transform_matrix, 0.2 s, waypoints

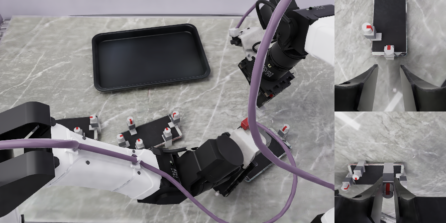R 321 -216 130, 24 18 -95, 59 -81 0, 16. L 174 -144 71, 50 -67 -55, -80 -59 -1, 36. Camera -116 2 711, 57 0 -82, 0 -100 0
right matrix: 0.769 0.592 0.241 0.321 0.564 -0.806 0.178 -0.216 0.299 -0.001 -0.954 0.130; gripper: 0.016
left matrix: 0.315 -0.804 0.505 0.174 -0.445 -0.595 -0.669 -0.144 0.838 -0.014 -0.545 0.071; gripper: 0.036

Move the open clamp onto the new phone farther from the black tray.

right matrix: 0.769 0.592 0.242 0.322 0.564 -0.806 0.179 -0.216 0.301 -0.001 -0.954 0.130; gripper: 0.000
left matrix: 0.296 -0.810 0.507 0.178 -0.414 -0.587 -0.695 -0.155 0.861 -0.004 -0.509 0.071
